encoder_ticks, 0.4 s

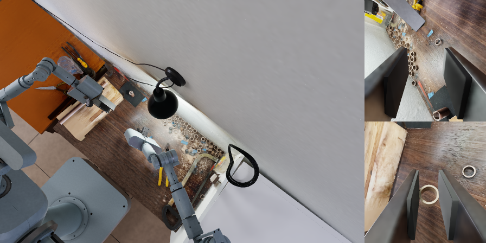R joints 13 57 6 -96 73 41 46, 443 -66 112, 17 64 -75, 24 -76 -60, 19. L joints -144 -85 119 -116 -47 82 102, 443 74 176, 11 -79 -60, -54 46 -70, 35. Camera 395 -368 1382, 17 12 -98, 64 -77 2
2198,2700,2113,961,2883,2509,2576,19,410,1080,3406,725,1514,2975,3212,35

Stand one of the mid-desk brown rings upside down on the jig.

2187,2704,2139,992,2993,2537,2591,12,427,1096,3427,719,1499,2939,3340,35
